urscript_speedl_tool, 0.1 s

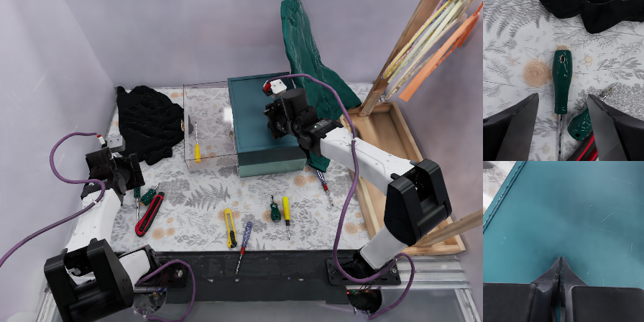R 69 670 542, -44 52 73, 85 -2 53, 0. L -383 767 407, -18 70 69, 97 1 25, 54. Camera 853, -3 85 52, 100 3 0

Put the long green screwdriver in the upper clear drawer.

speedl(in_tool([0.000, 0.000, 0.000, 0.00, 0.00, 0.00]), a=5) # right
rq_move(255) # right
speedl(in_tool([-0.033, -0.010, 0.028, -0.03, 0.00, -0.02]), a=5) # left
rq_move(93) # left
